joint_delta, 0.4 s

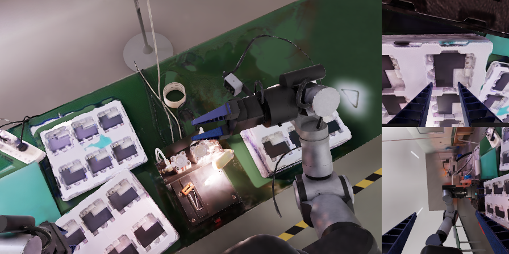R joints -28 -28 -25 -106 -111 88 -49, 374 -114 414, 26 97 0, 0 0 -100, 103. L joints -26 63 -14 -107 69 97 -42, 337 326 122, 1 -2 -100, 98 20 1, 46. Camera 193 -5 997, 31 -17 -94, -47 -88 0

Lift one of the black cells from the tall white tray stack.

L498515465509502467498499
